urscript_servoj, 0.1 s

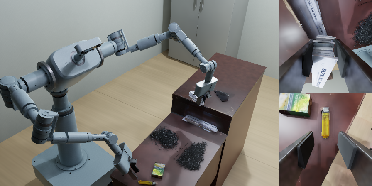R joints 39 82 -21 -76 64 45 50, 744 -62 73, 42 28 -86, 57 -82 0, 45. L joints -75 50 57 -70 -126 77 2, 730 580 219, -17 3 -99, -22 -98 0, 34. Base. Camera 1510 -858 1374, -56 61 -56, 73 68 0
servoj([0.6863, 1.4383, -0.3685, -1.3287, 1.1159, 0.7787, 0.8676]) # right
rq_move(124) # right
servoj([-1.3110, 0.8678, 0.9920, -1.2181, -2.2005, 1.3373, 0.0315]) # left
rq_move(156) # left
set_base([0.000, 0.000, 0.0000])

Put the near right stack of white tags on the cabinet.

rq_move(125) # right
servoj([-1.2941, 0.7369, 0.9777, -1.1401, -2.1182, 1.3793, 0.1673]) # left
rq_move(187) # left
set_base([0.000, 0.000, 0.0004])
